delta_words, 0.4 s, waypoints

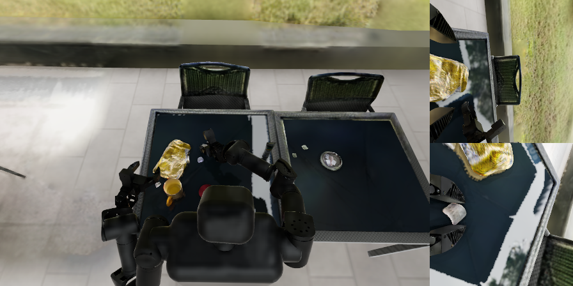R -59 1209 711, -40 70 59, 83 1 55, 37. L -300 994 489, 27 30 91, 96 -2 -28, 94. Camera 1223, 0 86 52, 100 0 0

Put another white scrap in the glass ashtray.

R right 19 up 49 near 23 tipaway 0 close 6
